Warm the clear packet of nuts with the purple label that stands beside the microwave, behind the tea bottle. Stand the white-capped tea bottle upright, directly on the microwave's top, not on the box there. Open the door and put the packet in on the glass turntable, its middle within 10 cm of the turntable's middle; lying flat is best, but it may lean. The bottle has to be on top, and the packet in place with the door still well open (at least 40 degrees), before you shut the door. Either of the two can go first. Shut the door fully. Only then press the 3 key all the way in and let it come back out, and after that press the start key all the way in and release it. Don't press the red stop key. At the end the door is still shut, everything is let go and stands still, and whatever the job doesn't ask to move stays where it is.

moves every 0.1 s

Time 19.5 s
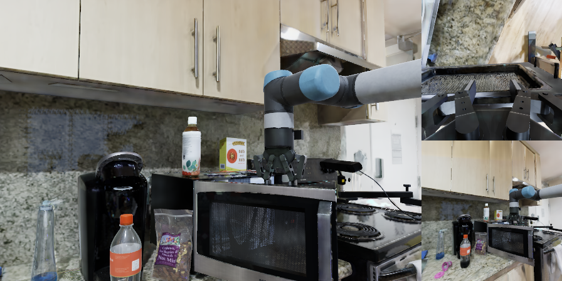C497 R541524419500600500583500444048

R481499466500518500500
R484500474500514500500
R491500487500507500500
R496501494500503500500
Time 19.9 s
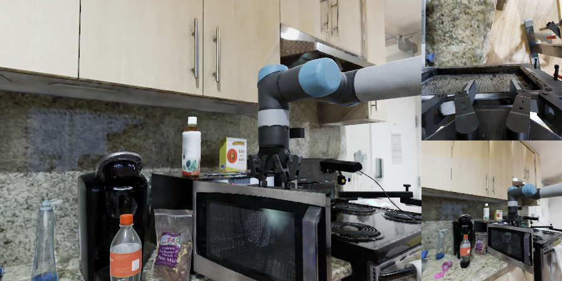C497 R535524410500600500573500431048

hold
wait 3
R500493500
R501485501
R498469503500502500500
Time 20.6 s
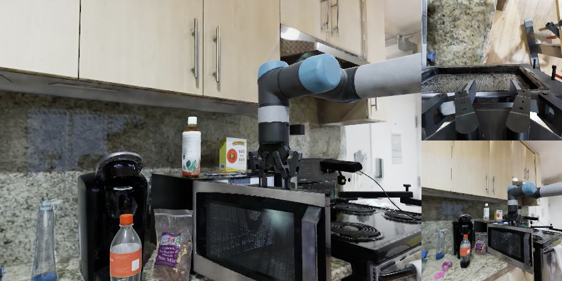C497 R536520410500600500573500431048

R495458505501503500500
R475463508503511502537
R459476509505517503537
R439492510506525504535
